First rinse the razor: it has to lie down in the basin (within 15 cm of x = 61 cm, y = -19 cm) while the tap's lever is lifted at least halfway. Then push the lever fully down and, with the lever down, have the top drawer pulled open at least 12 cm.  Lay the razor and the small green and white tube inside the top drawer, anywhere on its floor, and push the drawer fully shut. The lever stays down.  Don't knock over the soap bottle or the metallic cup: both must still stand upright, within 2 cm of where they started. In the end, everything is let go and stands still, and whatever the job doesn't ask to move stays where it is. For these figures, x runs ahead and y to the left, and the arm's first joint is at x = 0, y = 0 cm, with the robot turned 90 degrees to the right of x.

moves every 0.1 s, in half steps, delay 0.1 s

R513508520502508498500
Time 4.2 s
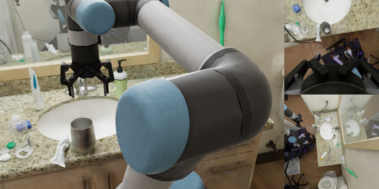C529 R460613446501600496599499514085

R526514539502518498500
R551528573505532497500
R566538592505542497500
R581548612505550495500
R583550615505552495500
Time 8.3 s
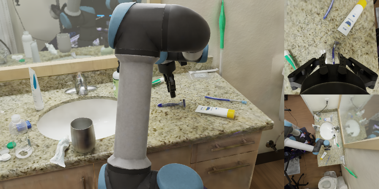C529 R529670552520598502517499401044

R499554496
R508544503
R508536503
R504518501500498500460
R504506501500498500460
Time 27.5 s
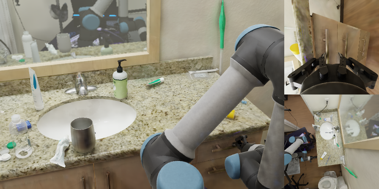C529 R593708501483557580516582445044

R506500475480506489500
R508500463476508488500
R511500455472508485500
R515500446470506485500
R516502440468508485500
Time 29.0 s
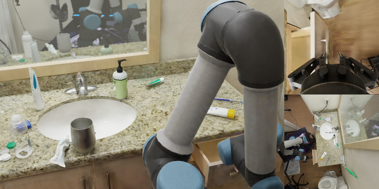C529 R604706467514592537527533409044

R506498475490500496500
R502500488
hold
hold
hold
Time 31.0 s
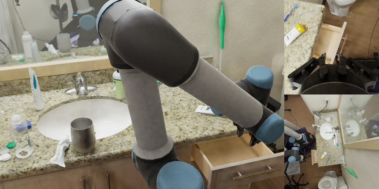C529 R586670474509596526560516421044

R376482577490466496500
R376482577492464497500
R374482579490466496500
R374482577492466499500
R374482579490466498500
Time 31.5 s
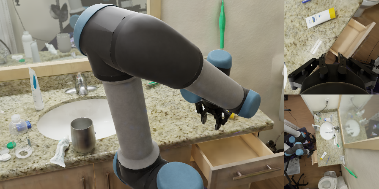C529 R561667489505598521578510438044

R374484577490464498500
R374484577490464496500
R374484577492466497500
R374484577492466497500
R372486575490466498500
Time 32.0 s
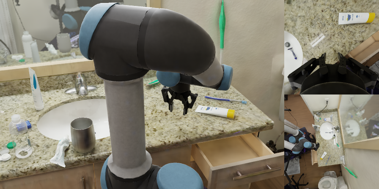C529 R532663506502599515592504461044

R369488572490466498500
R366492563490466498500
R363494557492468497500
R359498548492470497500
R355502543492470499500
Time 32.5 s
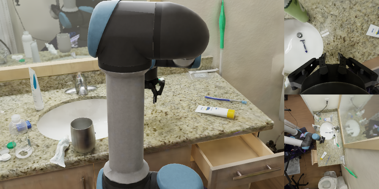C529 R500660523501600508599500489044

R353506531492472499500
R354510525492474499500
R353518517494476497500
R354524515494476499500
R363548510494478499500
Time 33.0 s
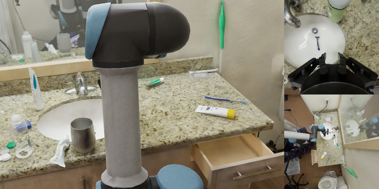C529 R467662529502600503599498510044

R371568511494482499500
R397602510494486499500
R418618509496490499500
R450628506
R465622506
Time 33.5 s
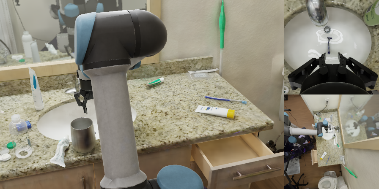C529 R443682531503600499597498522044

R481594503
R486570502
R492536499
R494518499
R496504497
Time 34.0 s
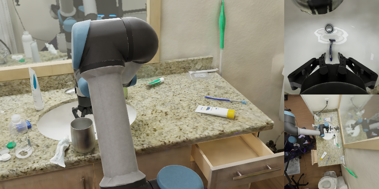C529 R440699533503600499597498523044

R496504497
R494504497
R494504497
R496502497
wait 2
R498526500500502500500
R496552499502504500500
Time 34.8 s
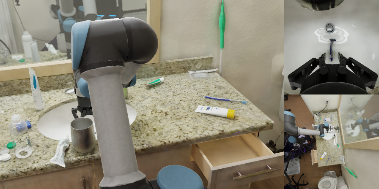C529 R439699532503600499597498523044

R496574497
R496580497500504500500
R500566498
R500550498
R502522498500500500460
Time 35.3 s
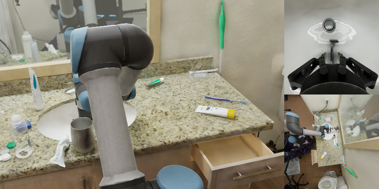C529 R439714532502600499598498520044

R502512498500500500460
R502502498500500500460
R500500500500500500472
R500500500500500500487
R502500500500500500488
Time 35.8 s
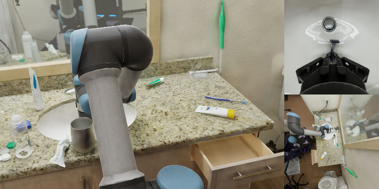C529 R439716532502600499598498520012

R502500500500500500488
R500500500500500500488
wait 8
R500476500
R500454500
R502410500
R502382500
R511356496
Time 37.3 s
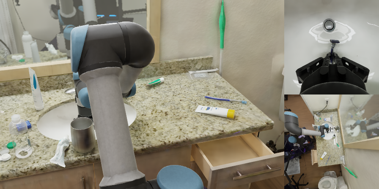C529 R439710531503600498598498520012

R518350491500500500490
R531348487
R539350486498498500490
R566366482
R586380480498498500490
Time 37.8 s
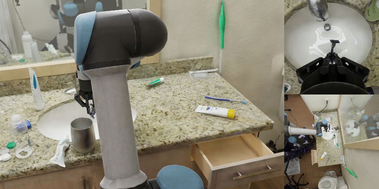C529 R444678528503600497598498520012

R615412476498498500490
R630434474496498499490
R642458472496498499490
R644464473496498499490
R645474471496498499490
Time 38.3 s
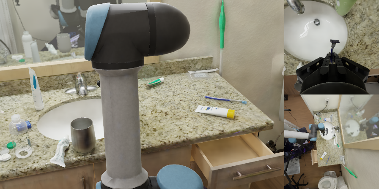C529 R473659522504600493597498522012

R645476471496498499490
R645484467496498499490
R645488467496498499490
R644496463496498499490
R644500463496498499490
